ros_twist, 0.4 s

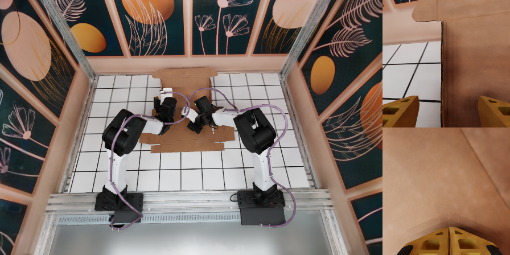R 375 -3 15, 23 53 -81, 91 -42 -2, 0. L 496 130 93, 93 18 -32, 13 -98 -18, 51. Camera -167 2 965, 49 -1 -87, -2 -100 0

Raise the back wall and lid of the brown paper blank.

right_twist: {linear: {x: 0.000, y: 0.000, z: 0.000}, angular: {x: 0.00, y: 0.00, z: 0.00}}
right_gripper: {position: 0.000}
left_twist: {linear: {x: 0.039, y: -0.010, z: -0.005}, angular: {x: -0.05, y: 0.81, z: 0.07}}
left_gripper: {position: 0.052}
